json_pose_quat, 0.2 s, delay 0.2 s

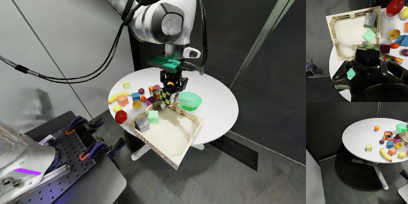R 568 -242 178, -7 -2 -100, 15 99 -3, 68. Camera 204 -440 468, 57 50 -65, 64 -76 -2
{"arm": {"position": [0.568, -0.242, 0.178], "rotation": [0.032, -0.075, -0.997, 0.015], "gripper": 0.068}}

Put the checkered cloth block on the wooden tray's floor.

{"arm": {"position": [0.540, -0.317, 0.101], "rotation": [0.007, -0.005, -1.000, 0.000], "gripper": 0.028}}
